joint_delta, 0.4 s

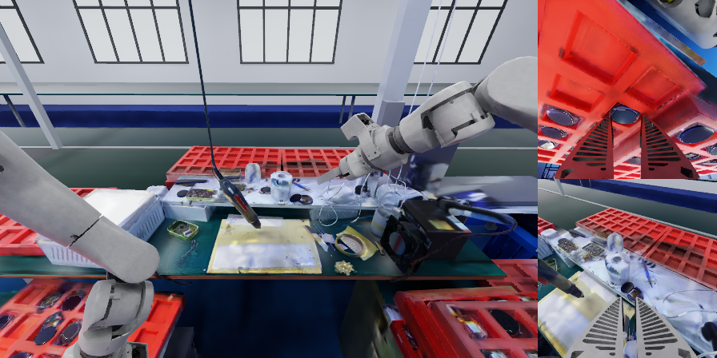R joints 14 -70 -44 -119 114 -66 -28, 589 -138 216, 58 40 -71, 57 -82 0, 19. L joints -59 43 161 -127 -119 63 39, 153 432 -91, -28 51 -82, -88 -48 0, 48. Base. Camera 43 23 539, 86 0 -51, 0 -100 0

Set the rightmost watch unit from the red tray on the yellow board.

R500500500500500500500501 L503498499500504500500501 B500500500
